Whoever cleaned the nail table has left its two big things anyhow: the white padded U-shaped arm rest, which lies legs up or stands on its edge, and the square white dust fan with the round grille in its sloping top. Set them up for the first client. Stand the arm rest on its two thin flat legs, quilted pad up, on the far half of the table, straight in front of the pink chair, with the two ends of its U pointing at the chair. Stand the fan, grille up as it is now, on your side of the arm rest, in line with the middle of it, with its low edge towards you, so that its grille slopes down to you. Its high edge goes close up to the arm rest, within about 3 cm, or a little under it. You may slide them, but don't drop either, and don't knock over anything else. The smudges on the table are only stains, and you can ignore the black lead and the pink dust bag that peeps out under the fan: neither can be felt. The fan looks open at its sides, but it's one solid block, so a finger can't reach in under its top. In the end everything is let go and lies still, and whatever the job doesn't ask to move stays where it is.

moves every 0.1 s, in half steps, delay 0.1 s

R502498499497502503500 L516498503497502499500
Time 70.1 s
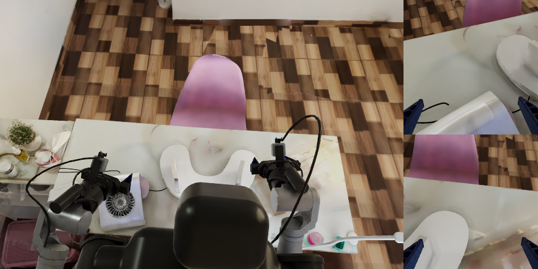C560 R566749373494560580600498509104e568743268 L431748358528558577594499466103e402722244

R502496499494502506500 L531498504495502498500
R504492499488504515500e546486534 L560494508490504497492
R510492499481508519500e560480544 L582492511486506496492
R516488498478510521500 L610484516485510495491
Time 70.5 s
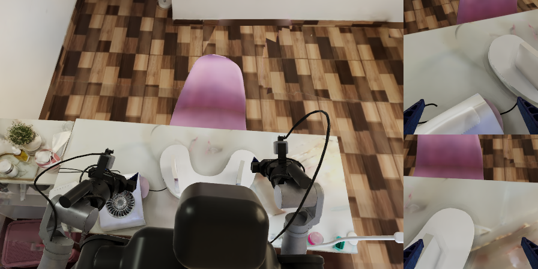C560 R566749372491565575600507506104e572741273 L439748359530562573594495466099e402725252

R512484498475510526500 L622484516483512495495
R515482499474510528500e546464562 L631482517481512494493
R517482500474512528500e567456551 L631482517481512494495
R520484497473512525500 L629488516481512494494
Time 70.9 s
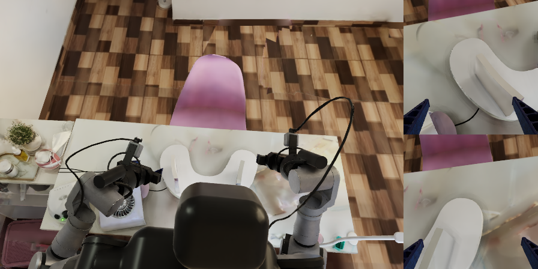C560 R567746371482575563596527496104e580735285 L463746362537570561591485462090e404729278

R514486497473510526500 L627494512481512494500
R514486497475510526500 L625506506479510495494e560484608
R516488497475510524500e555450519 L626514502479510495495e558480592
R514488497476510523500e548454515 L624524496479512495494
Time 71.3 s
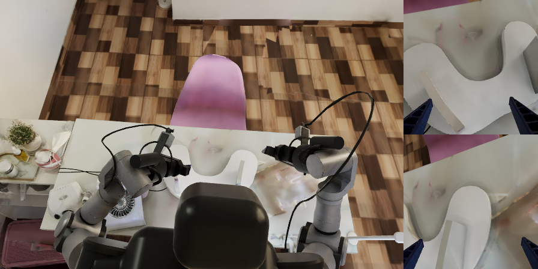C560 R570743370470582550589543483104e592726291 L489746364544576548588475459083e417729302

R513488500478510523500 L624528492479510495500
R510488499476510523500 L623530492479508495494
R512486498476510523500e531460515 L623530492479510495495e574484546
R512490498480508520500 L606528494481508494500e559478541
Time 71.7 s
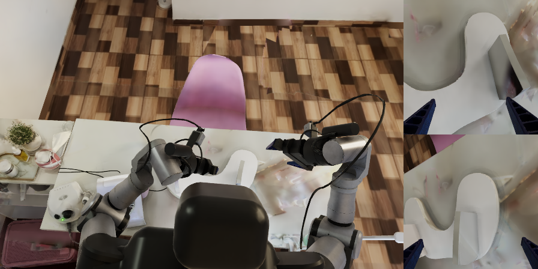C560 R571740369459583538579553469104e599718295 L514751362551580532583464457077e433728313

R509494497483506517500 L589526494484506497500
R505494496488504513500 L564520494489504498500
R506494500493504509500e528472494 L545512497493504498500
R502496499495502504500e524478491 L520506502e505486513
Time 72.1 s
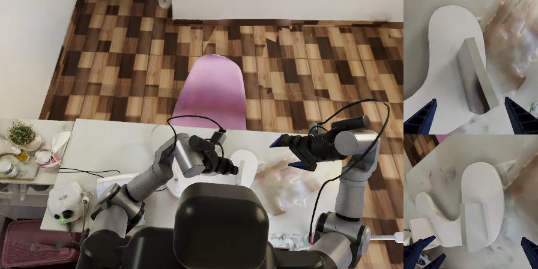C560 R572739369451581531571558460104e602713297 L531755361554581522580458458075e443725318

R506504498 L508502499e495488510
hold
hold
hold
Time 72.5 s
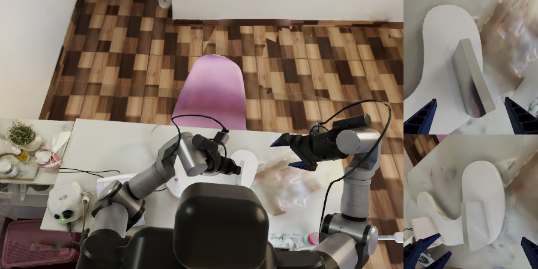C560 R573739369451581530570558459104e605711296 L533756361555581521580457458075e444723320

hold
L508514504
L516530509
L526552512498502501492
L531566515498504501492e516498503
L531564515498502501492e515494505
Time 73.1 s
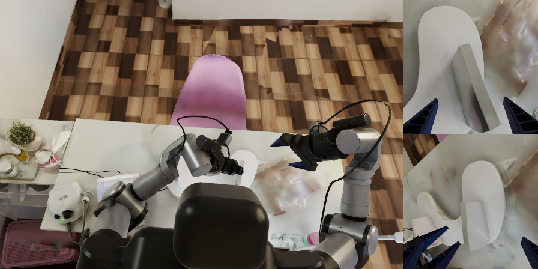C560 R573739369451582530570558459104e605711296 L537763363555581521579457457070e446724319

L526554514501502502495
L527546510501500502494
L526544508
L522534507e512488511
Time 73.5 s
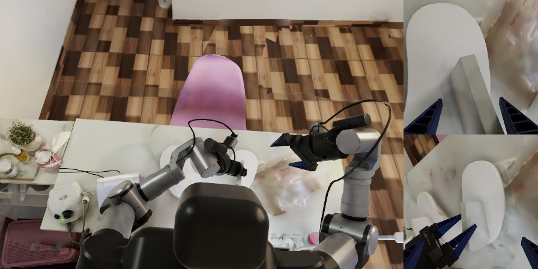C560 R573739369451582530570558459104e605711296 L543774366555581520579457457062e450723320

L515526505e505484515
L504512505501502502460
L500504500498502501460
L494502502500500500460
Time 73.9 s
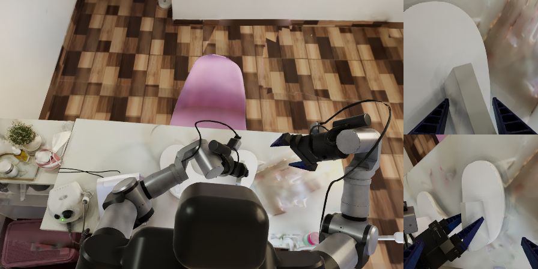C560 R573739369451582530570558459104e605711296 L546777367556581520579457456045e452721321

L492504503500498500460
L492506503501498502461
L492506503501500502462
L494504502501500502462
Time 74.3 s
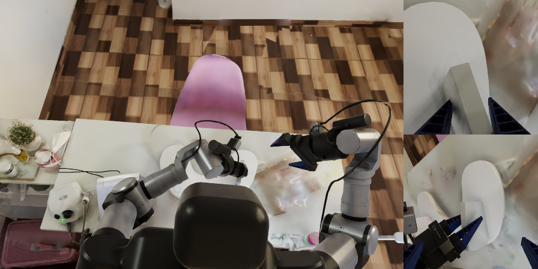C560 R573739369451582530570558459104e605711296 L547777367556580520578456456039e452721321

L494504502
L493504505
L493504505
L494504502
L494506502
L492504503
L492504503
L495504504
L495506504
L494504502
L494504502
L494504502
L495504504
R500500500499502503500 L489494506
L484486508500496500490
R500500500494502506500 L475466513499494498490
R497500499491504510500e521474495 L471450514501494496490e464482517
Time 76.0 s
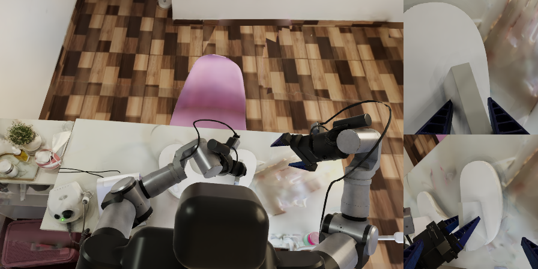C560 R573739369450581530569558457104e605710296 L544775367555581520579456457038e450721322

R496500501489504512500e525468493 L465432521501492496464e456476520
R504506499487506511500 L461422522502492495466
R498502501486506514500 L463416522502492493469
R498498501486506514500 L463414522502492493471
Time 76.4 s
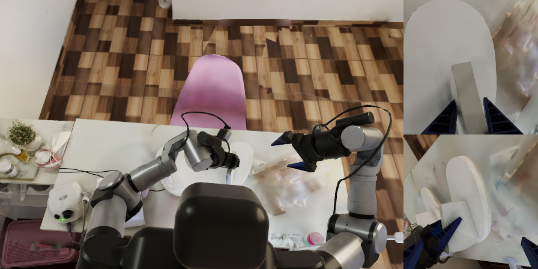C560 R573739368444579525563560451104e608706296 L537763371556580523580454462028e443717325

R494500500486506515500e512476504 L461414522501492491474
R494502500485506518500e513472502 L463410522500492489477
R497502499479510518500 L464404523500494483479
R485498501476510523500 L466394523500496477481
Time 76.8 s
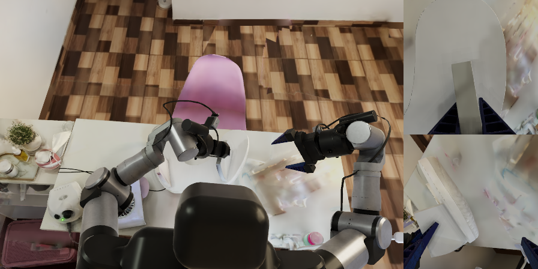C560 R572738368436574519553561442104e609702298 L527747375558577526580450468019e435713326

R471494502471512532500 L466382525498500465483
R460492501465514538500e482488532 L466376525495502457484
R448488502459516544500e477492531 L459376534495502449486e469510484
R444490503454518544500 L458378536494502443487e481516481
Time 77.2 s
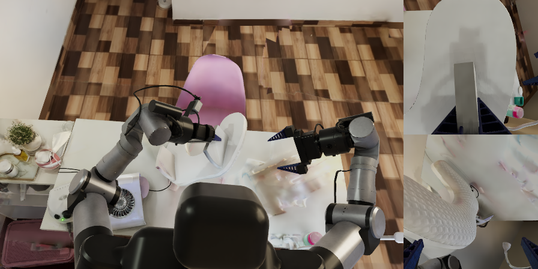C560 R565736368420560510533557425104e605701303 L519726379575562522566431470014e426711325

R422484502452518549500 L452392538491502438488
R414480503452520551500 L450402539490502436488
R410478502454520550500 L448418538491502438490
R405478502454518550500 L447428536489502440490
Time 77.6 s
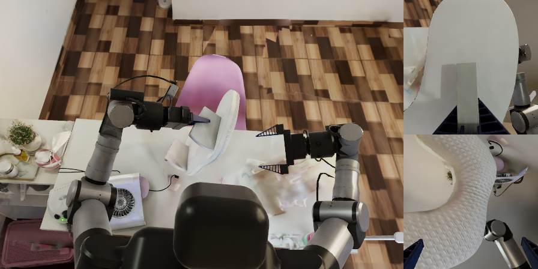C560 R549732369405531506505533406104e598707306 L509708386595528516531409473012e424715322

R413478501460516544500e479562465 L456444531490502448490
R426482501467514537500e482554462 L463450526493502456490
R446492498477508525500 L474458516495502468490
R459496498485504518500 L481462511498500477490
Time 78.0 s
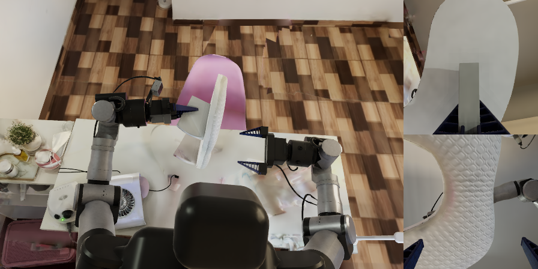C560 R533727370401505512488505401104e594719299 L500700391599498514501402480012e427717322

R481496500493504509500 L491470505502500487490
R494498500 L498474501501500491490
L501476497502502493490
L501476497502502495490
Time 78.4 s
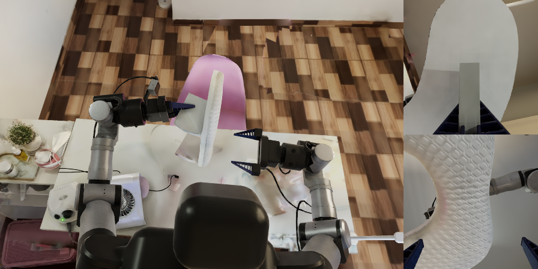C560 R529727369401500514486500401104e592722297 L499699392599493514496402481012e427716322

L500476500502500495490
L500476500502500495490
L500482500
L502492499
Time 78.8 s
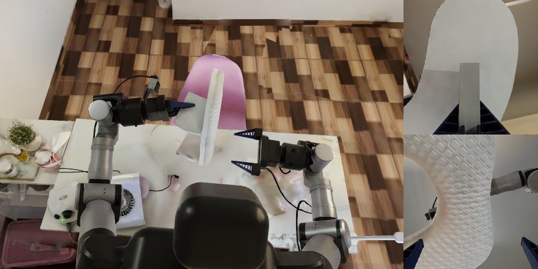C560 R529727370401500514486500401104e592722297 L499697392599491514494402481012e428716322

L500494500
hold
hold
hold
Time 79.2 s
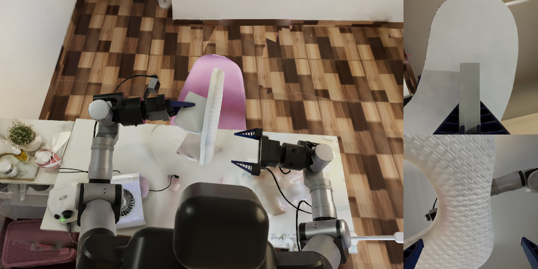C560 R529727370401500514486500401104e592722298 L499696392599491513493402480012e428716322

hold
R486502507502496499500
R474504516503492501500
R452510526503486501500
R440514534503484501500
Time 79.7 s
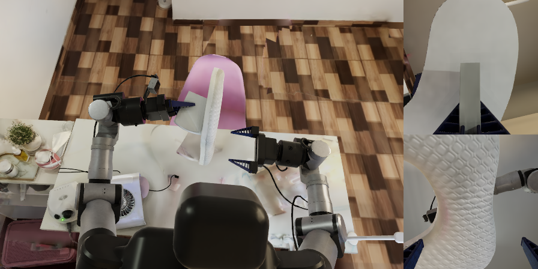C560 R525727372401499510490501401104e588720303 L499696392599491514493402480012e428716322

R438508528503488501500
R445504519500494500500
R450504507
R450502503
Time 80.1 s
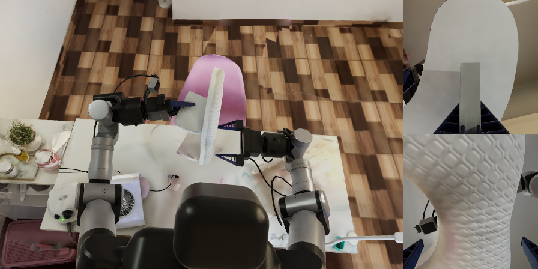C560 R514728377400498504496503400104e577714315 L499696392599491513493402480012e428716322

R453502500
R453502498
R453502498
R451502498
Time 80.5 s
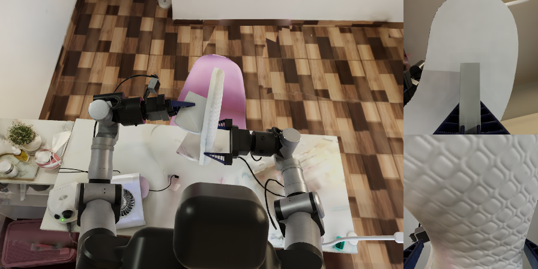C560 R504728377400498504496503400104e574716314 L499696392599491514493402480012e428716322

R461502499
R471502497
R487504498499498498460
R495504498499498498460
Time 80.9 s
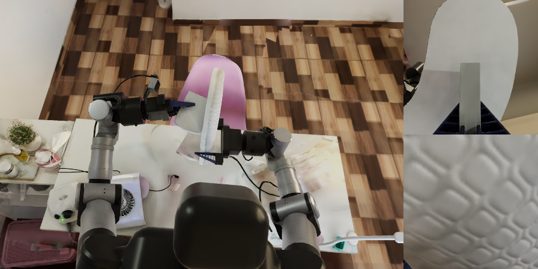C560 R497728378400498504496503400100e571718314 L499696392599491514493402480012e428716322

R497504497501498497460
R497504497502498499460
R499504496500498500460
R498504494499498498460
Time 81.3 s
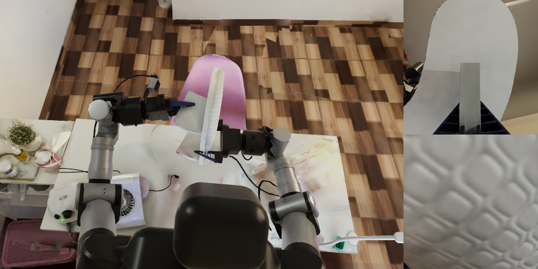C560 R497728378400498503497503400094e571717314 L499696392599491514493402480012e428716322

R498504494
R499504496
hold
hold
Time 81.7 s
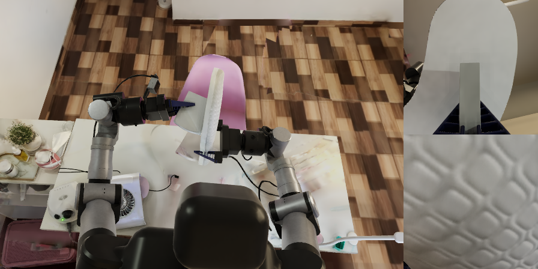C560 R497728378400498503497503400093e571717314 L499696392599491514493402480012e428716322

hold
L501500502500500500539
L501500502500500500539
L501502502500500500530
R503488508 L499510503501498502510
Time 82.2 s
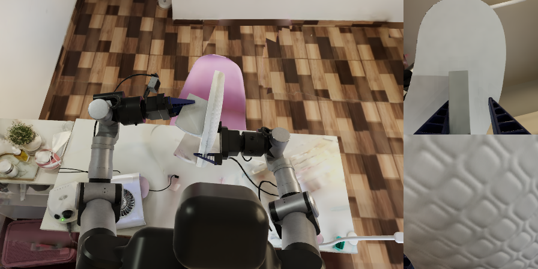C560 R496730376400500501499502400093e571717314 L499694392599489513492402480044e428716323

R503486508 L500514500
R503486508 L501512497
R500490506 L501508497
R501494504 L489506498
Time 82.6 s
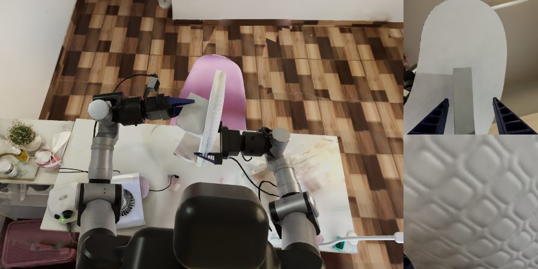C560 R496729377400499502498502400093e571717314 L499695392598490514493402479049e428716322

L478506497
L456506495
R500500500499502498490 L440506492
R502500499500500494490 L419508486502500506508
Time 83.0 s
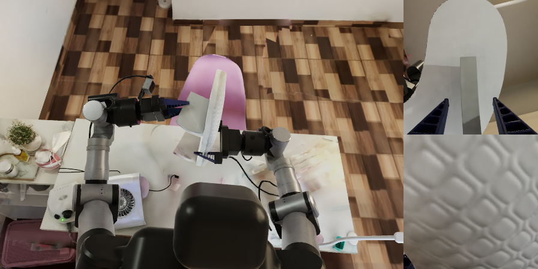C560 R496729377400499503497502400093e571717314 L493696391599490513493402479049e425716321

R502504495500500489490 L407510482503500509508
R502506495498500484490 L398512475509500518513
R502508493500498481490 L396514469511502526509
R502512495499498473490 L400514463517504534510
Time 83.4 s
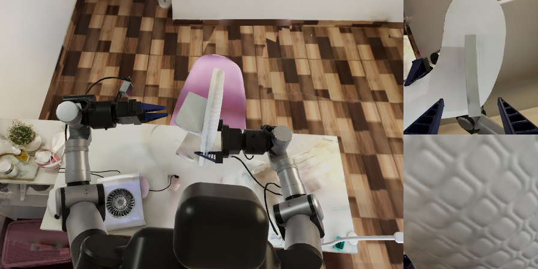C560 R497729377400507503497502400093e575718312 L474699386599500512503403475062e414711319

R504514494498500465490 L405516460518504538506
R506514492498500458490 L417522457519502540508e427458462
R505518490498500454490 L429526455518502538506e428460453
R504520492499500449490 L443536452515504537509
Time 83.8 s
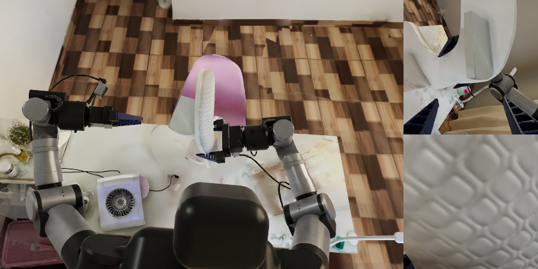C560 R499732376406533502498499400093e582714312 L455702378596524512527411462072e401703314

R504520494500500447490 L452536454515504535506
R506526494500500445490 L457532458513504531500
R508530493500500445490 L463526462514504527500e454468448
R508538493498500446490 L473520471509502520500e459464455
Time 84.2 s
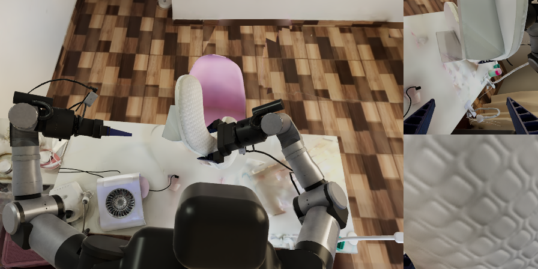C560 R501738374425566501497498400093e585704317 L445708370589544514545424453079e392699305

R509544495498500446490 L480520480504502518500
R511554494500502445490 L492512488503502508500
R511558494500502447490 L496504495
R512566492500502447490 Le490482489
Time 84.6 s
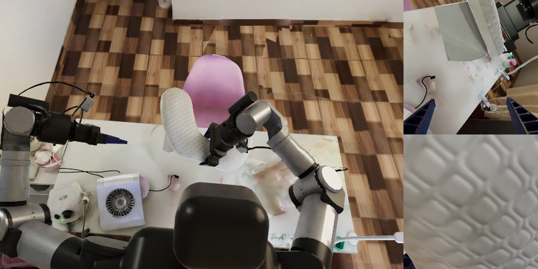C560 R504748372456590499495497400093e579695324 L442711367584552514551430449079e387694299

R511570494498504448490 Le488476489
R511570494499504456490 L499506498
R512564498502504463490e435508508 L502504499
R513552500501502474490
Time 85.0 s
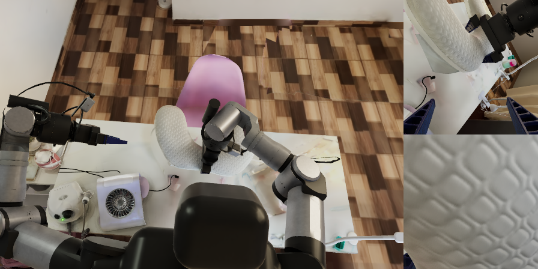C560 R506761370489599498493497400093e566692328 L442711367585551514551430449079e386692298

R509540501500502483490
R508522506501502491490 Le491482493
R504508505 Le494484494
R502502506 L497504499
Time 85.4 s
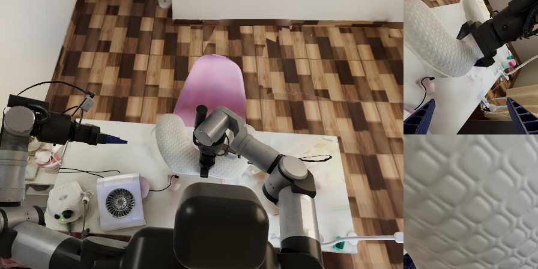C560 R507767369499600497492497400092e560694328 L442710367585551514551431449079e385691298

R501502504
R501504504
R501504504
R501504504
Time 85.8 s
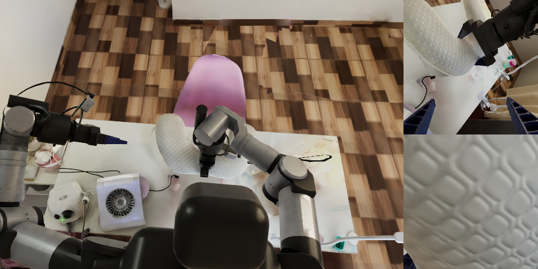C560 R507767370499600497492497400091e560694328 L442711366585551514551430449079e385691297

hold
hold
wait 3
R504510505
R507522508
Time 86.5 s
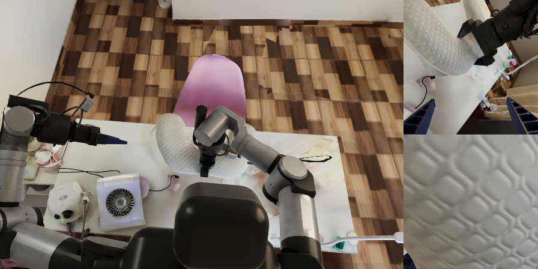C560 R507768370499600498492498400091e560694328 L442711366585551514551430449079e385690297

R512536511
R512542511
R508538506
R505530502
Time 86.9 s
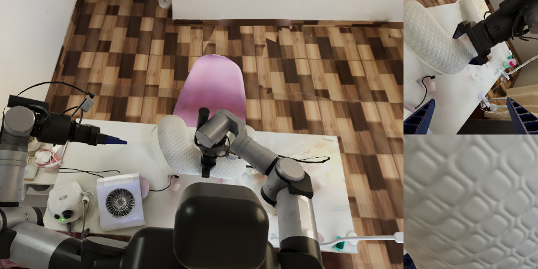C560 R508775372499600498492498400091e558696327 L442711366585551514551430449079e385690297

R501524504
R507524508
R510520518501502502490
R511514524502502506490
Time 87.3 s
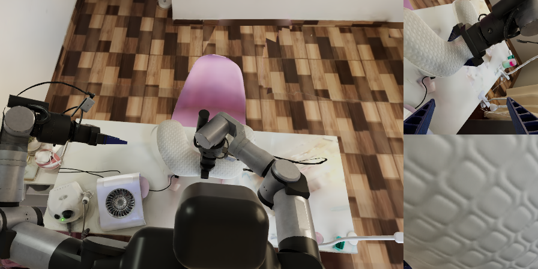C560 R507779373498600498492498400091e556698327 L442711366585551514551430449079e385690297

R511510532503502508490
R511510536503502508490
R512508534504504505490
R510506528503504503490
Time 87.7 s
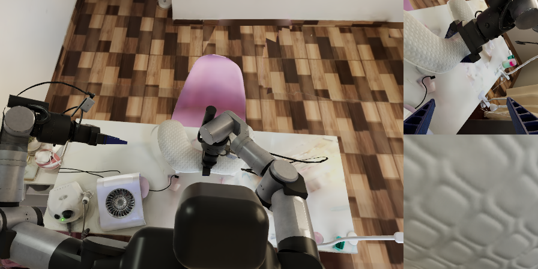C560 R508781377492600497492497400091e555698327 L442711366585551514551430449079e385690297

R509504518503500501514
R508502510502500499515
R507500508502502499513
hold
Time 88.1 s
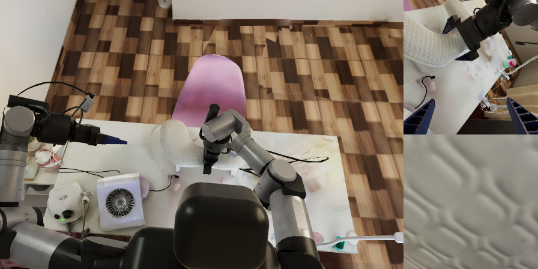C560 R508781380491600499492499400102e553698327 L442711366585551514551430449079e385690297

R504502499
R504502499
R504502499
R504502499
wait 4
R501488497 L497504497501502504500
R501474497 L492510494503504508500
